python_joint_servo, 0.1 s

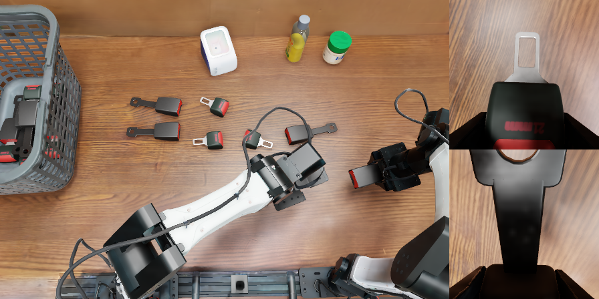R joints -29 89 66 -67 -11 46, 251 -353 111, 10 15 -98, -96 -23 -13, 47. L joints -58 107 83 -45 0 13, 223 -123 112, 18 -31 -93, -94 -32 -8, 50. Camera 35 46 888, 35 -3 -94, -4 -100 1
right.servo_j([-0.505, 1.552, 1.144, -1.173, -0.190, 0.807])
right.gripper.move(0.047)
left.servo_j([-1.014, 1.871, 1.444, -0.779, 0.005, 0.219])
left.gripper.move(0.050)

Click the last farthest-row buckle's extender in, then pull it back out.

right.servo_j([-0.394, 1.662, 1.235, -1.150, -0.214, 0.936])
right.gripper.move(0.030)
left.servo_j([-0.930, 1.900, 1.424, -0.698, 0.066, 0.305])
left.gripper.move(0.030)
